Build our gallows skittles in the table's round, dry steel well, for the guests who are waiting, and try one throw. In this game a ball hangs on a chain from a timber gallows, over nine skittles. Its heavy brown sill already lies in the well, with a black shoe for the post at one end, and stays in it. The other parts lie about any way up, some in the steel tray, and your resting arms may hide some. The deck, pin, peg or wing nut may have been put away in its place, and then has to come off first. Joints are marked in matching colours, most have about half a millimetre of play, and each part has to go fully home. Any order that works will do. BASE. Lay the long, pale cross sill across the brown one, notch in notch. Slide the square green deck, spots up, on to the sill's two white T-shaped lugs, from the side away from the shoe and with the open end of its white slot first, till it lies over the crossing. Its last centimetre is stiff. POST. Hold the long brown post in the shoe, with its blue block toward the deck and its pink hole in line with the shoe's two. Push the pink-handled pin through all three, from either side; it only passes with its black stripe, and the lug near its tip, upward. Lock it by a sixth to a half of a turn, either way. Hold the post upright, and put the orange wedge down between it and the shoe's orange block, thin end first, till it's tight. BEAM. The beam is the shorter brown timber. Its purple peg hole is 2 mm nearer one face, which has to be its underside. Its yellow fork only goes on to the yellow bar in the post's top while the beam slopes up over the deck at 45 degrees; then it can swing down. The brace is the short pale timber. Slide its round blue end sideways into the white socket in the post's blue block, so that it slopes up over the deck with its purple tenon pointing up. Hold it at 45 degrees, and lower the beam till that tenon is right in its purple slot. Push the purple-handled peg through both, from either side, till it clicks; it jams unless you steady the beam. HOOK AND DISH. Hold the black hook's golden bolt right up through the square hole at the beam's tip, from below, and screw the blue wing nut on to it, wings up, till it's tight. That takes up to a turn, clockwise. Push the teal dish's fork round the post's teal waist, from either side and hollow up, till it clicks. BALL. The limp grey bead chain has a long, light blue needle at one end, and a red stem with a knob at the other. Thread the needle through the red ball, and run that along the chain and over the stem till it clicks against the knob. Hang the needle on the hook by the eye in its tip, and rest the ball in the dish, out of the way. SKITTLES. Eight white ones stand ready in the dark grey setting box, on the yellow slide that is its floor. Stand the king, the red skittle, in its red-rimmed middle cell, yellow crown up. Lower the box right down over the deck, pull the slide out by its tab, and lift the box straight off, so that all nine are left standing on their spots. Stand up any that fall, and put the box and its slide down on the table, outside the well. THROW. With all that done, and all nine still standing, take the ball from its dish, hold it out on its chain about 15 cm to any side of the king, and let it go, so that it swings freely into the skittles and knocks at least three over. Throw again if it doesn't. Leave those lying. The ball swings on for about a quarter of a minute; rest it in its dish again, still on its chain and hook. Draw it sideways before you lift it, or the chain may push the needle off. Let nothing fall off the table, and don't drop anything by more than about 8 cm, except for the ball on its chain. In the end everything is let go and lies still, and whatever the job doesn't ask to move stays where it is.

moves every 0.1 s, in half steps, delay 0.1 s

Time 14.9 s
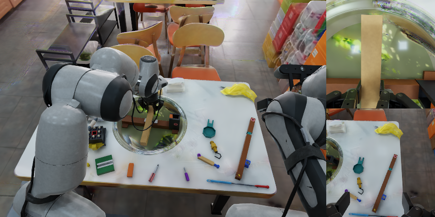C551 R592642359504588547600499493089e563598210 L483732427500600499599500483031e454596336

L501506514502496506490
L501500516502496506490
L501496516502494506490
L499496516502494506490
L499496514502494506490
